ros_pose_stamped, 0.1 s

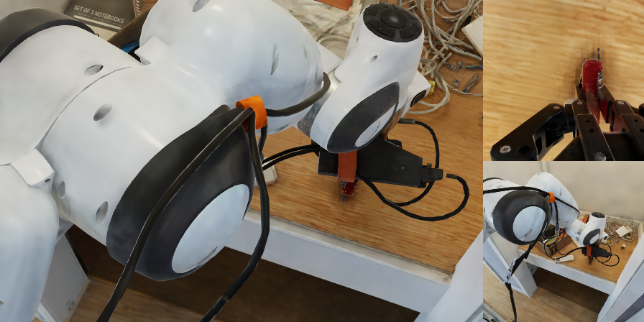R 624 -206 20, -1 0 -100, -29 96 1, 19. Camera 85 -266 930, 46 21 -86, 41 -91 0
pose: {position: {x: 0.6235, y: -0.2060, z: 0.0197}, orientation: {x: 0.147, y: -0.989, z: -0.002, w: 0.003}}
gripper: {position: 0.0192}

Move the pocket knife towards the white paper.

pose: {position: {x: 0.6239, y: -0.2059, z: 0.0197}, orientation: {x: 0.147, y: -0.989, z: -0.002, w: 0.004}}
gripper: {position: 0.0320}
